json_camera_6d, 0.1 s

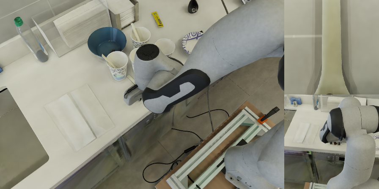R 15 -3 862, -1 45 89, 78 -56 29, 57. Camera 780, 1 -45 -89
{"arm": {"position": [0.015, -0.003, 0.862], "rotation": [-0.628, -0.699, 0.342, 0.778, -0.559, 0.286], "gripper": 0.057}}

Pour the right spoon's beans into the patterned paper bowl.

{"arm": {"position": [0.015, -0.010, 0.848], "rotation": [-0.628, -0.700, 0.339, 0.778, -0.560, 0.286], "gripper": 0.058}}
